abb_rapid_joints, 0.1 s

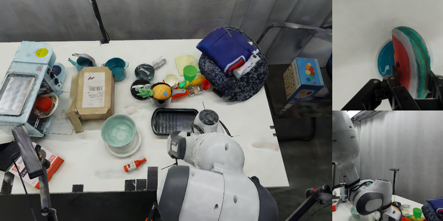R joints -29 14 14 -144 -8 159 15, 452 -111 66, -1 1 -100, 39 92 1, 41. Camera 105 34 1136, 45 0 -89, 0 -100 0
MoveAbsJ [-29.0,14.2,13.6,-143.6,-8.1,158.5,14.8], vmax, fine, tool0;
g_MoveTo 41.4;

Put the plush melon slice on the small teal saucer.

MoveAbsJ [-28.6,15.0,13.2,-143.8,-9.3,159.4,15.1], vmax, fine, tool0;
g_MoveTo 1.7;
